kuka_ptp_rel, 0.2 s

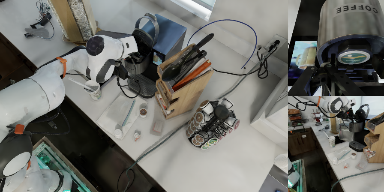R joints -18 2 24 -117 -1 160 0, 708 64 300, 64 7 -77, -10 100 1, 63. Camera 263 -377 1056, 35 30 -89, 65 -76 0

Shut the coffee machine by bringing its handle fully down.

PTP_REL {A1 -0.05, A2 -0.72, A3 0.01, A4 0.67, A5 0.67, A6 -1.33, A7 -0.50}
GRIP(63.4)
